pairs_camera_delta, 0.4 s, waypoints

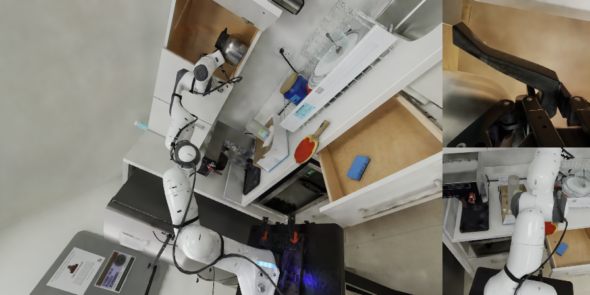R -43 -544 1067, 15 -61 78, -95 -31 -6, 27. Camera 544, -89 -43 -15

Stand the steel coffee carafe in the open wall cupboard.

position x=+14 y=-5 z=-4 rotation rx=+1.4 ry=+0.6 rz=+0.7 grip=-27
